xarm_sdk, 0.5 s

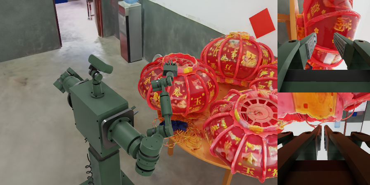R 733 160 444, 71 70 -13, -70 71 0, 5. L 486 258 71, 92 -11 37, -36 13 92, 39. Base. Head 0 34. Camera -454 -984 1298, 51 65 -56, 79 -62 0
right.set_servo_cartesian([732.6, 159.7, 444.4, -179.2, 82.3, -134.7])
right.set_gripper_position(54)
left.set_servo_cartesian([486.2, 258.3, 71.3, 68.0, 4.7, 81.6])
left.set_gripper_position(393)
base.move(0.0, 0.0, 0.0)
head.move(0.0, 33.7)

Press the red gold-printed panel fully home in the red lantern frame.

right.set_servo_cartesian([732.9, 159.4, 443.4, -179.4, 82.3, -134.8])
right.set_gripper_position(61)
left.set_servo_cartesian([509.8, 253.2, 64.3, 69.8, 3.6, 80.3])
left.set_gripper_position(265)
head.move(0.1, 33.8)
